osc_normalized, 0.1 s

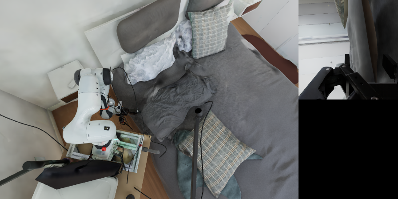R 280 -166 105, 16 -99 -6, 6 7 -100, 57. Camera -40 -313 1373, 34 7 -94, 20 -98 0

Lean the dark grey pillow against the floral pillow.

[-0.002, -0.001, 0.002, 0.000, 0.000, 0.000, 0.64]
